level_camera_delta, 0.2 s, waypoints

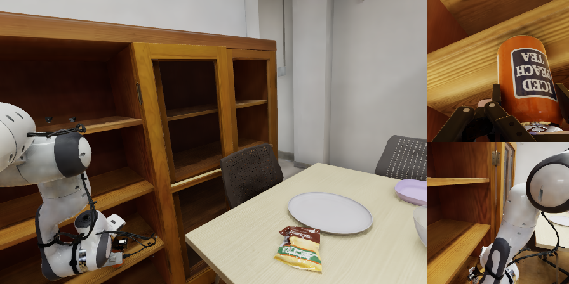R -499 640 782, -15 83 54, -97 -3 -22, 58. Camera 466, -2 23 97, 100 10 0

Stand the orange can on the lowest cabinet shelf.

R500500500500500500460
